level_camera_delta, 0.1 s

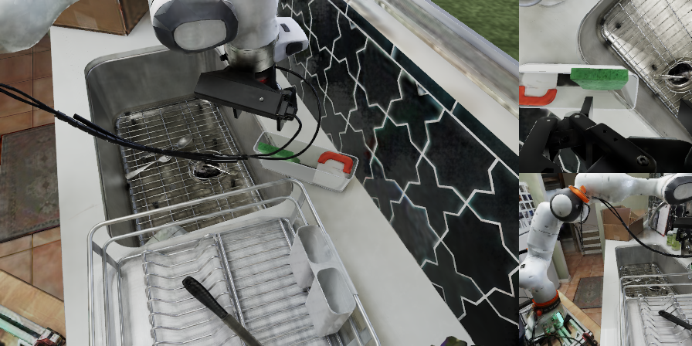R 1 514 572, 7 99 15, -92 0 40, 88. Camera 920, 0 76 65, 100 0 0

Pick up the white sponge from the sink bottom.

R456506503498504502501
